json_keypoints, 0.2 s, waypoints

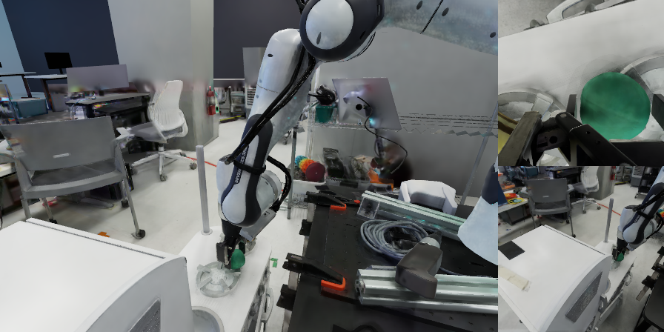R 561 -65 45, -1 0 -100, 17 99 0, 74. Camera 281 512 627, 35 -86 -38, -93 -38 0
{"arm": {"points": [562.6, -64.4, 165.4, 553.3, -110.9, 45.6, 569.4, -18.5, 45.2]}}

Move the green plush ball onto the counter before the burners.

{"arm": {"points": [563.5, -64.1, 164.7, 558.5, -89.8, 44.6, 567.4, -37.9, 44.7]}}
